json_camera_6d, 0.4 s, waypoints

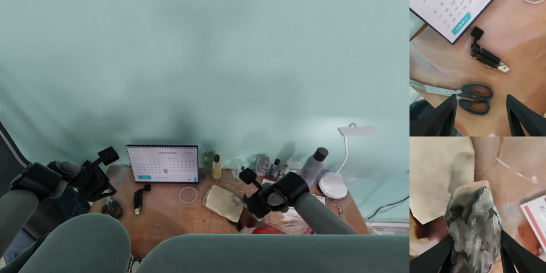R 171 237 695, -19 49 85, 80 -43 42, 42. L -299 156 631, 32 43 85, 66 54 -52, 51. Base. Camera 714, 0 -69 -72
{"right": {"position": [0.171, 0.237, 0.695], "rotation": [-0.572, -0.759, 0.312, 0.799, -0.428, 0.423], "gripper": 0.042}, "left": {"position": [-0.299, 0.156, 0.631], "rotation": [0.676, -0.728, 0.114, 0.665, 0.536, -0.520], "gripper": 0.051}, "base": [0.000, 0.000, 0.000]}

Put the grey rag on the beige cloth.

{"right": {"position": [0.123, 0.226, 0.705], "rotation": [-0.671, -0.695, 0.258, 0.711, -0.503, 0.492], "gripper": 0.038}, "left": {"position": [-0.299, 0.156, 0.631], "rotation": [0.679, -0.725, 0.116, 0.666, 0.542, -0.513], "gripper": 0.052}, "base": [0.000, 0.000, 0.000]}
